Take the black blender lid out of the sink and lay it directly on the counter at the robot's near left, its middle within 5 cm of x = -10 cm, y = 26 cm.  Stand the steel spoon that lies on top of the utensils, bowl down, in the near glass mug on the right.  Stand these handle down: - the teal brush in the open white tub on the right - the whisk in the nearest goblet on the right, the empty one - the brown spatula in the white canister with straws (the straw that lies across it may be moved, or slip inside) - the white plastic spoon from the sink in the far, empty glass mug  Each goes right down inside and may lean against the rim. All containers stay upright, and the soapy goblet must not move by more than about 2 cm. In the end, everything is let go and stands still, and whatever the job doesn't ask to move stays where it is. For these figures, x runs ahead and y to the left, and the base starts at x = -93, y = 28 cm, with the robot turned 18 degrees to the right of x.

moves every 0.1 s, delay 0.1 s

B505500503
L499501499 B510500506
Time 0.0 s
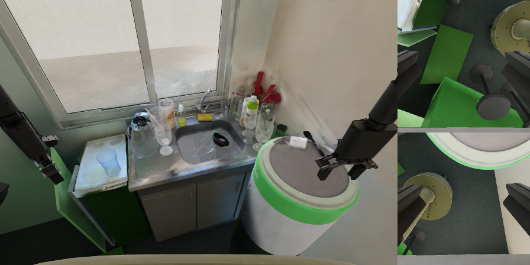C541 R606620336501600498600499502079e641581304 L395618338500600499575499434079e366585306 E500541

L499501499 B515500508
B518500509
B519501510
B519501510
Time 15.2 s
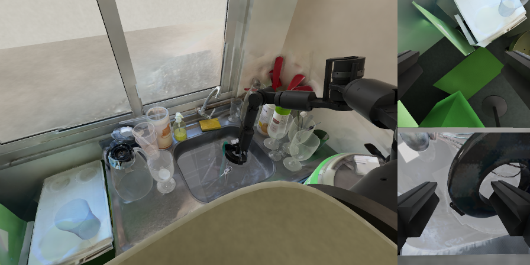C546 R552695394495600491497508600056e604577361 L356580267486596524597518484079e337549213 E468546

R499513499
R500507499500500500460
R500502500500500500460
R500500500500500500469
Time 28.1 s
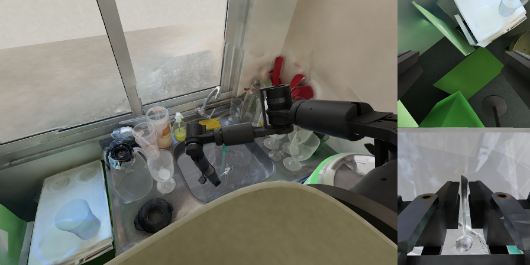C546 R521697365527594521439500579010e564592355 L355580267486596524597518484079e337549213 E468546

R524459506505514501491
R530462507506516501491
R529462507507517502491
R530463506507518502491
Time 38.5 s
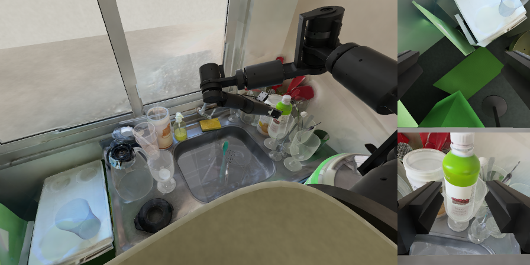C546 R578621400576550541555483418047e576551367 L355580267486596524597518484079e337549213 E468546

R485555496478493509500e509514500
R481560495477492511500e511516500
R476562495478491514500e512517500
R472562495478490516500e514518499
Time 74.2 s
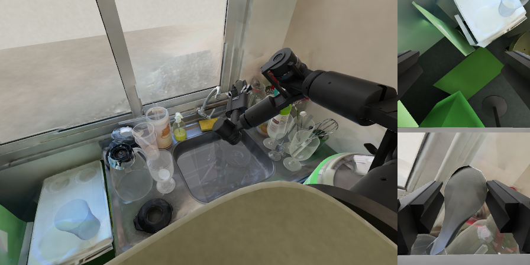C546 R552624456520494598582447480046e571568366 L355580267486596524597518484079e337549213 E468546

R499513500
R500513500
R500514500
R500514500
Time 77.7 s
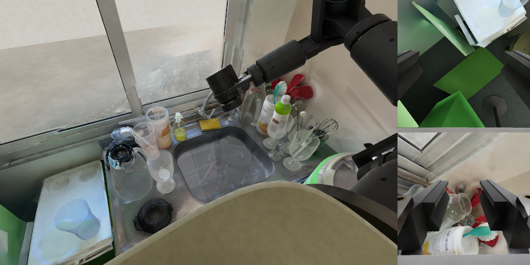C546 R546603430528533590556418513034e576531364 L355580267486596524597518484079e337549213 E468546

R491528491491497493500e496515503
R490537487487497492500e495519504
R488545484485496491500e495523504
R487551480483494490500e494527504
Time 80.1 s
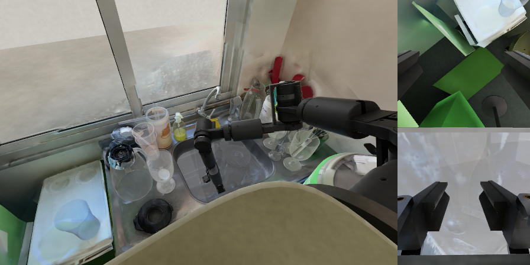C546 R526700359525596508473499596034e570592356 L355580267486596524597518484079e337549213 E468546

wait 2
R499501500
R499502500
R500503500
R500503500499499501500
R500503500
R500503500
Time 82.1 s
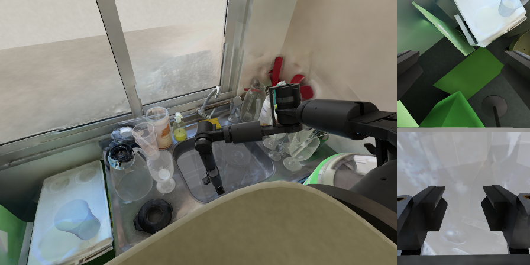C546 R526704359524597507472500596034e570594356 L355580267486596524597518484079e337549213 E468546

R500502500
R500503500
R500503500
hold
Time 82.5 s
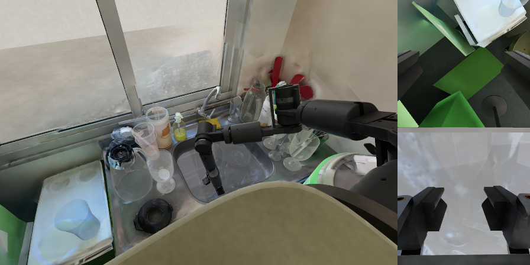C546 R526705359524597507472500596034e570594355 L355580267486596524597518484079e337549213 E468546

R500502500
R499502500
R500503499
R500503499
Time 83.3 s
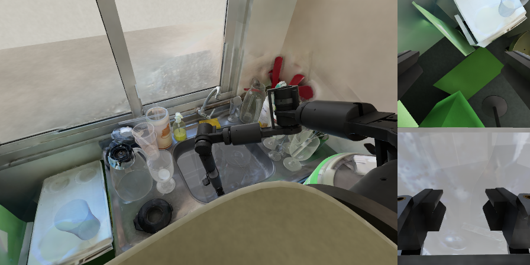C546 R526706359524597507472500596035e569595355 L355580267486596524597518484079e337549213 E468546

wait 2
R500499500500500500474
R500499500500500500474
R500499501500500500482
R500500500500500500485
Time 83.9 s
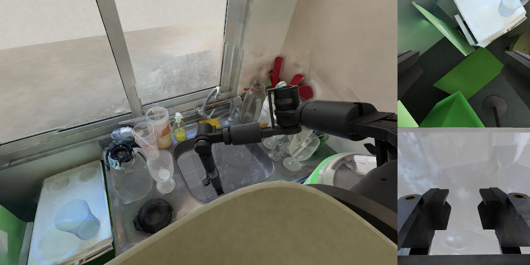C546 R526706358524597507472500596025e570594355 L355580267486596524597518484079e337549213 E468546

R499478501501501501485
R498455503502502501485
R493452511506506504490
R488458515510510506490
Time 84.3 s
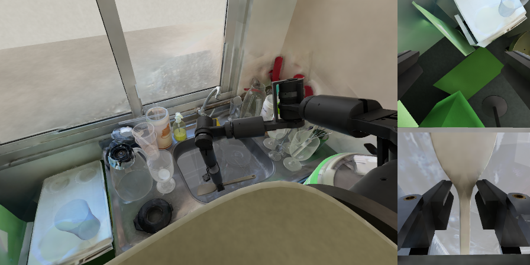C546 R525697359523597508473499596025e571591357 L355580267486596524597518484079e337549213 E468546

R487461517511512508490
R485461517511512509490
R486462518511512509490
R486462518511512509490
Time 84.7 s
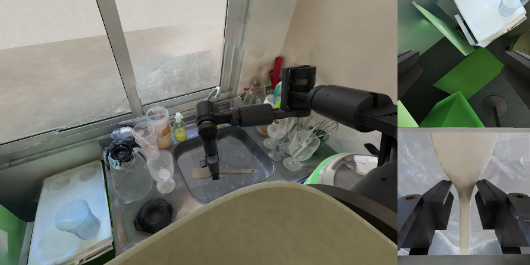C546 R519678366513597521495480598025e575582362 L355580267486596524597518484079e337549213 E468546

R486462518510512510490
R485461517509511511490
R485461517509511511490
R485461518509512511490
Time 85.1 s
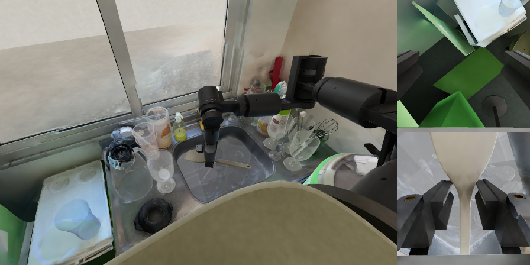C546 R513662373503594533516467593025e577576364 L355580267486596524597518484079e337549213 E468546

R484460517509511512490
R482459517510510513490
R481458516509509513490
R479455516509508514490
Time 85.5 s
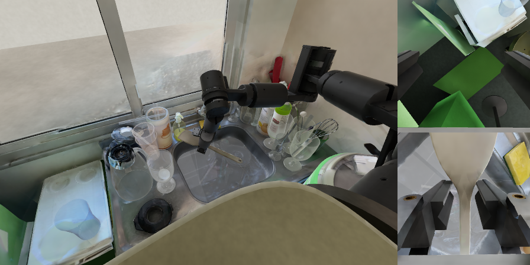C546 R506645380493589546538460583025e577571365 L355580267486596524597518484079e337549213 E468546

R476454516509507514490
R474453515510506514490e492479503
R473451514510505515490e492477503
R472450515510505515490
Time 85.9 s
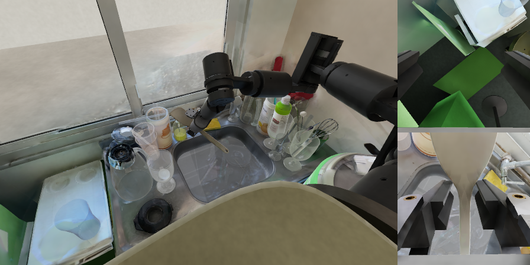C546 R496626387481579559556459573025e575564366 L355580267486596524597518484079e337549213 E468546

R472451515509505516490
R472451514508504516490
R472450514508503516490
R472450514508503516490e494483500
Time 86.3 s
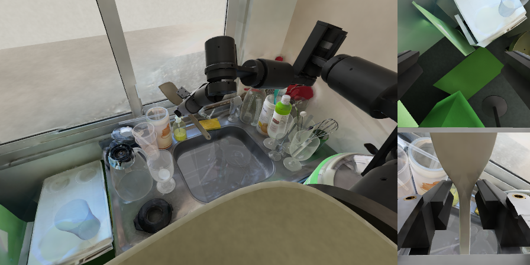C546 R484605393469564570569465563025e572558367 L355580267486596524597518484079e337549213 E468546

R472451514508503517490e495483500
R472452514508502517490
R469458516506502518490
R466463517505502518490
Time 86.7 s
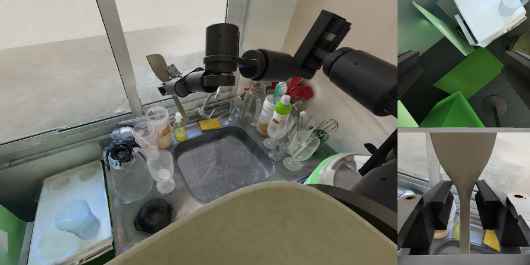C546 R472584399457546577579478557025e569554366 L355580267486596524597518484079e337549213 E468546

R463468518505502518490
R462471519504502518490
R478485511502501510490e491501498
R494497502e498496500
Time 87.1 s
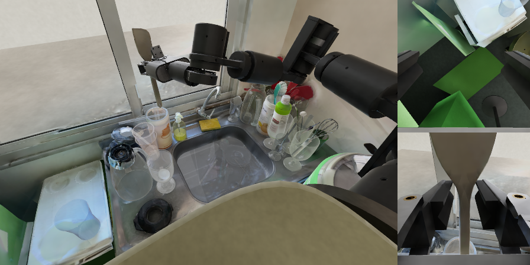C546 R457572406449530581584495554025e564557365 L355580267486596524597518484079e337549213 E468546

hold
hold
hold
R500506500
R501512500
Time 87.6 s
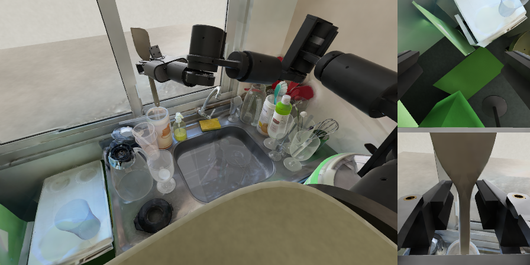C546 R457572406449529581584496554025e564556365 L355580267486596524597518484079e337549213 E468546

R501515499
R501514499
R501514500
R501515500
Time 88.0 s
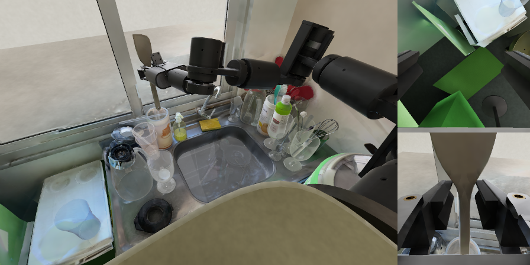C546 R457577406449529581584496554025e564559365 L355580267486596524597518484079e337549213 E468546

R501515499
R501511500e503499501
R501511500e503498501
R501513500
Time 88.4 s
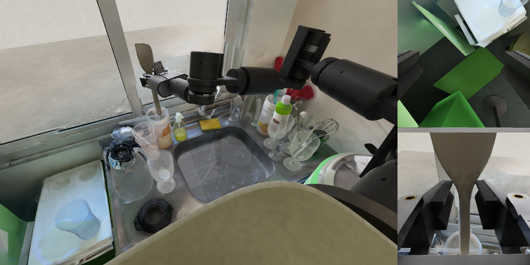C546 R457583406449529581584496554025e565561365 L355580267486596524597518484079e337549213 E468546

R501515499
R501515499499500501490
R501514500
R502514500
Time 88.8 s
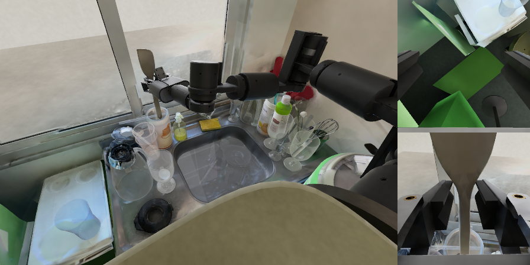C546 R457588406449529581584497554025e566563365 L355580267486596524597518484079e337549213 E468546

R501515500
R501511500e501499500
R501511499e501498500
R501513500
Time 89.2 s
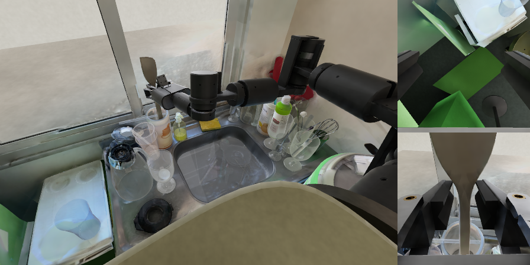C546 R458594405449529581584497554025e566566365 L355580267486596524597518484079e337549213 E468546

R501514500
R501515499
R501515499
R501515500
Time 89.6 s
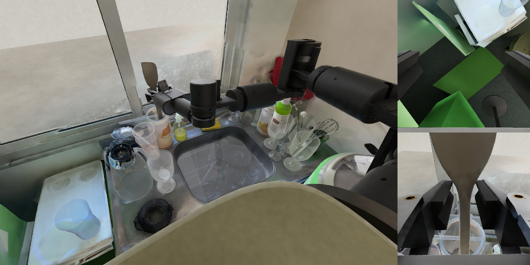C546 R459599405449529581584497554025e567568365 L355580267486596524597518484079e337549213 E468546

R501514500
R501511499
R501511499
R501513500e501501500
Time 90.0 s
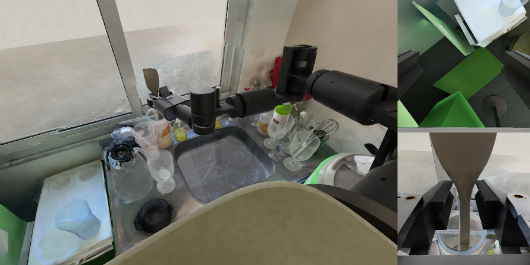C546 R459604405449529581584497554025e567570364 L355580267486596524597518484079e337549213 E468546

R501515500e501501500
R501515499
R501514499
R501515499
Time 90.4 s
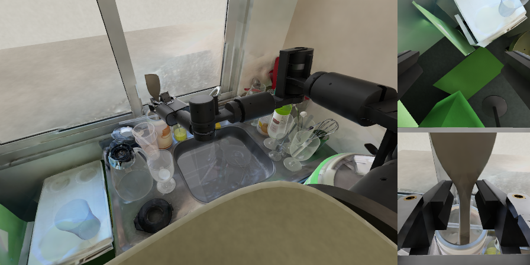C546 R459610405449529581584497554025e567572364 L355580267486596524597518484079e337549213 E468546

R501515500
R501511500
R501511499502499502490
R500513499504499503490
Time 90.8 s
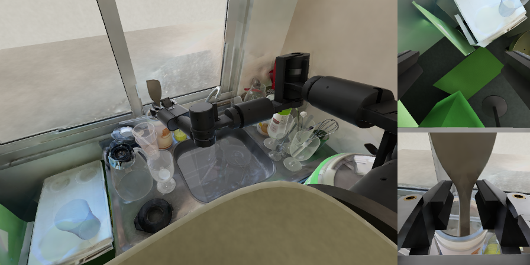C546 R459615405448528581584498554025e567576363 L355580267486596524597518484079e337549213 E468546

R500515499505500503490
R501514500505500503490
R501510499503500501490
R501509499505500503490
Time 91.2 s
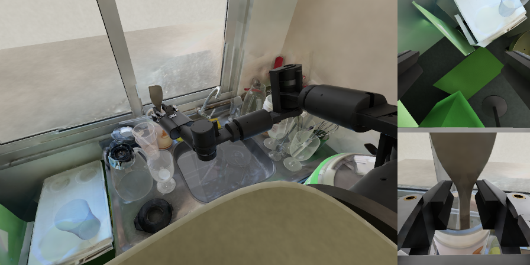C546 R460620405447521582584498554025e568582361 L355580267486596524597518484079e337549213 E468546

R500511499509499506490
R501515498510499506490
R500509498506500503540
R499503499502500500540
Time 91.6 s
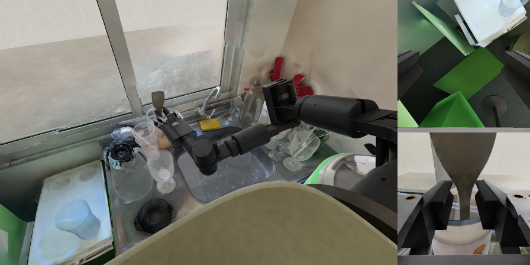C546 R460625405446508584584498554027e567590357 L355580267486596524597518484079e337549213 E468546

R500499500500500500536
R500500500500500500516
hold
hold
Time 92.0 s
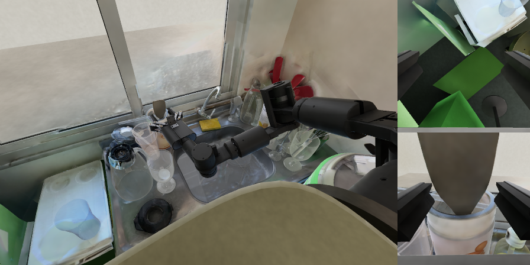C546 R460625405446507584584498555065e567591356 L355580267486596524597518484079e337549213 E468546

hold
hold
R508490488
R516481476
R518479473
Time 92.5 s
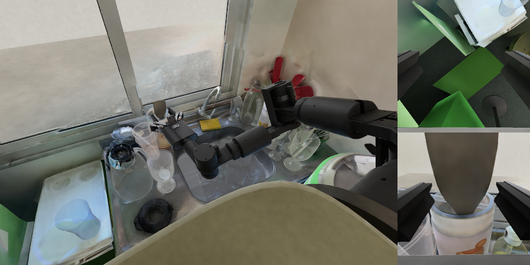C546 R462622401445507584584498555065e568591357 L355580267486596524597518484079e337549213 E468546

R518479473
R519478472
R519478472
R511488485
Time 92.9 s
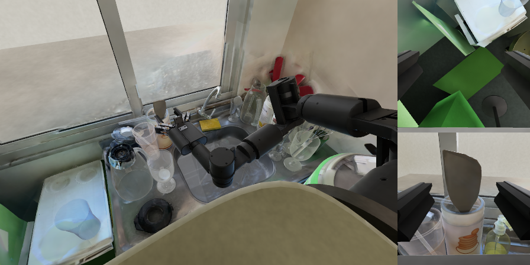C546 R470613389446507584584498555065e570589358 L355580267486596524597518484079e337549213 E468546

R503498496e498495502
Re497495502
hold
hold
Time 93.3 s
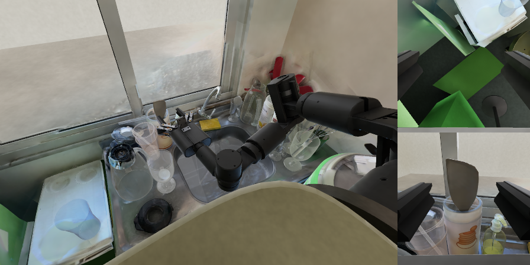C546 R471611386445507583584498555065e570588359 L355580267486596524597518484079e337549213 E468546

hold
hold
hold
hold
